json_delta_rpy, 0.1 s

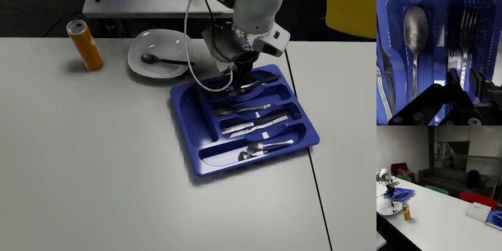R 509 231 52, 2 0 -100, -96 -30 -1, 22. Camera 946 89 627, -46 0 -89, 0 100 0

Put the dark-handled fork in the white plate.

{"arm": {"position": {"x": 0.1, "y": 3.2, "z": 0.7}, "rotation": {"roll": 0.1, "pitch": 0.0, "yaw": -0.4}, "grip": 0.26}}
